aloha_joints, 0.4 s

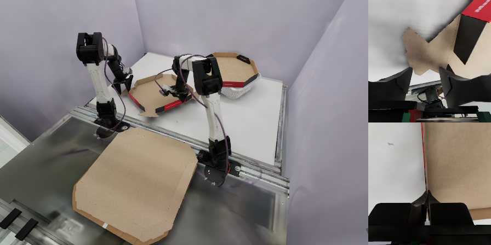R joints 47 124 104 -73 -15 -103, 274 3 52, -23 13 -96, 51 86 -1, 1. L joints 27 104 65 -57 14 12, 240 388 21, 2 -27 -96, 27 -93 26, 66. Camera -439 -318 735, 61 26 -74, 40 -92 0
[0.469, 1.808, 1.127, -0.987, 0.249, 0.205, 0.76, 0.814, 2.170, 1.817, -1.281, -0.256, -1.799, 0.01]

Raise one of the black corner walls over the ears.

[0.373, 1.736, 1.148, -1.011, 0.122, 0.087, 0.48, 0.849, 2.174, 1.727, -1.189, -0.204, -1.771, 0.00]
